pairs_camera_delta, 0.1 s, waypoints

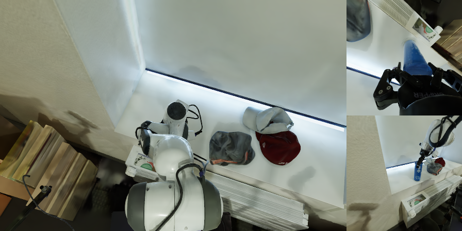R -12 55 1223, -7 22 97, -97 21 -12, 88. Camera 1278, 1 -46 -89

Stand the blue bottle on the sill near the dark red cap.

position x=+0 y=+0 z=+0 rotation rx=+0.0 ry=+0.1 rz=+0.1 grip=-40
